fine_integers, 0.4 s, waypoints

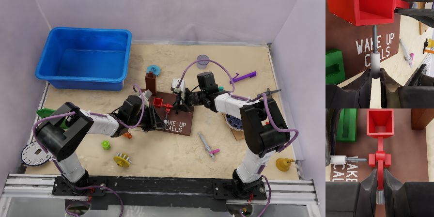R 332 -54 73, 14 85 -51, 99 -16 2, 8. L 252 -8 47, 35 -75 -56, -10 -62 78, 12. Camera -158 -1 963, 47 0 -88, 2 -100 2
33207,-5360,7267,-17316,-14944,-10049,784,25150,-823,4711,21995,770,4510,1238

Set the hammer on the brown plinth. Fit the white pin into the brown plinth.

33385,-5432,5996,-17561,-14987,-9827,0,25416,-897,4913,21937,789,4492,0
